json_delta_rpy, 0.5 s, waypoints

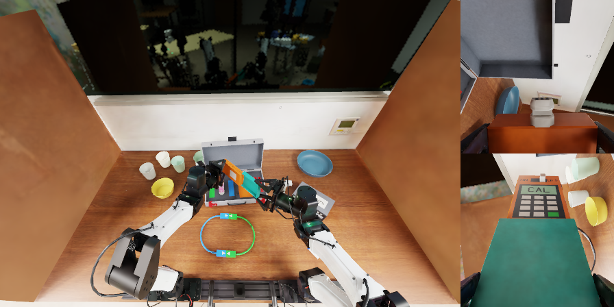R 296 -68 272, 56 82 -9, -21 4 -98, 71. L 421 68 250, 82 -52 -21, 21 -6 98, 64. Camera -75 20 878, 68 2 -74, 1 -100 -2

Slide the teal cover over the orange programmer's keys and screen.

{"right": {"position": {"x": -0.2, "y": 0.0, "z": 0.5}, "rotation": {"roll": 0.0, "pitch": -0.1, "yaw": 0.0}, "grip": 0.32}, "left": {"position": {"x": -8.8, "y": -7.2, "z": 3.7}, "rotation": {"roll": -0.5, "pitch": 0.0, "yaw": 0.0}, "grip": 0.24}}
